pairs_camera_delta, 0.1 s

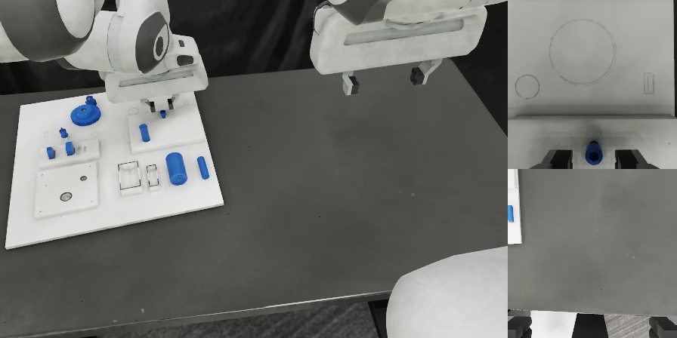R 170 -115 609, 2 65 76, 98 -16 11, 78. L -193 -133 986, 0 66 75, 97 -18 16, 28. Camera 700, 0 -66 -75

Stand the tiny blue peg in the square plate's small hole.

L: position x=+0 y=+5 z=+6 rotation rx=-0.1 ry=+0.1 rz=+0.0 grip=+1
